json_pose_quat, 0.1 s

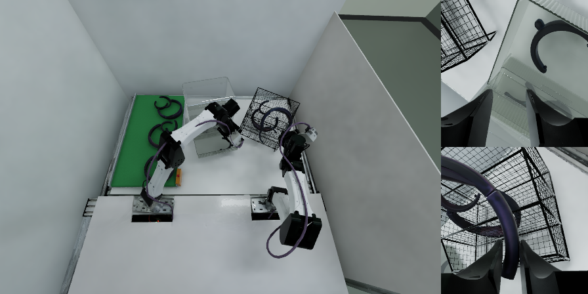R 309 -371 222, 90 -35 -27, -44 -72 -54, 16. L 352 -88 173, 5 -42 -91, -55 74 -37, 34. Camera -164 1 964, 47 -4 -88, -2 -100 4
{"right": {"position": [0.309, -0.371, 0.222], "rotation": [0.067, -0.706, 0.367, -0.602], "gripper": 0.016}, "left": {"position": [0.352, -0.088, 0.173], "rotation": [0.037, 0.288, -0.933, 0.212], "gripper": 0.034}}

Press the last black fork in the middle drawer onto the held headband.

{"right": {"position": [0.311, -0.377, 0.236], "rotation": [0.066, -0.684, 0.376, -0.622], "gripper": 0.000}, "left": {"position": [0.352, -0.090, 0.145], "rotation": [0.045, 0.288, -0.937, 0.191]}}
